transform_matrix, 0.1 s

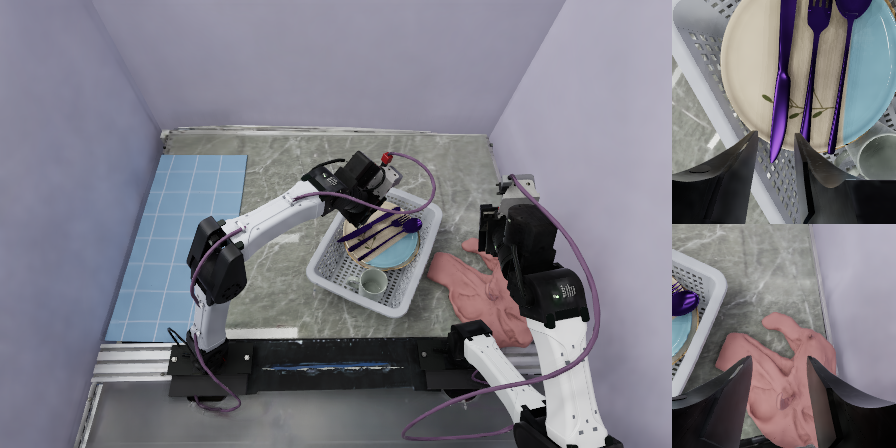R 194 -336 317, 85 -23 -47, -13 -96 25, 46. L 314 -65 177, 37 -45 -81, -80 -60 -4, 30. Camera -175 24 970, 50 -3 -86, -2 -100 2
right matrix: 0.506 -0.125 0.854 0.194 0.155 -0.960 -0.233 -0.336 0.849 0.250 -0.466 0.317; gripper: 0.046
left matrix: 0.471 -0.800 0.372 0.314 -0.664 -0.599 -0.447 -0.065 0.581 -0.036 -0.813 0.177; gripper: 0.030

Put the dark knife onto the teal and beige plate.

right matrix: 0.507 -0.126 0.853 0.195 0.155 -0.960 -0.234 -0.336 0.848 0.250 -0.468 0.317
left matrix: 0.554 -0.707 0.439 0.314 -0.582 -0.706 -0.403 -0.013 0.595 -0.032 -0.803 0.194; gripper: 0.031
